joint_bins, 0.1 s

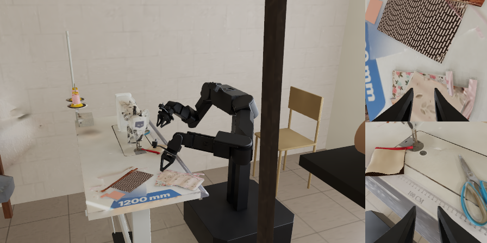R joints -7 41 3 -132 -52 -1 69, 480 -214 71, 69 45 -58, 55 -84 0, 30. L joints 64 -54 -69 102 54 19 -73, 631 300 47, 54 9 -84, -38 -87 -33, 29. Torso joints 160. Base. Camera 1056 1639 805, -35 -87 -34, -93 37 0

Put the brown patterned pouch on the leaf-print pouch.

128 128 128 128 128 128 128 76 129 137 129 123 128 142 120 77 128 128 128 128
